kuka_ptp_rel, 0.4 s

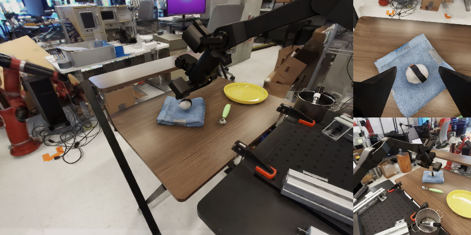R joints 7 149 125 -31 0 0, 624 81 91, 56 8 -83, 12 -99 -1, 73. Camera 217 449 379, 63 -51 -58, -64 -77 -2

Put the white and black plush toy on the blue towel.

PTP_REL {A1 0.01, A2 -0.60, A3 1.52, A4 -2.12, A5 0.01, A6 0.01}
GRIP(73.5)
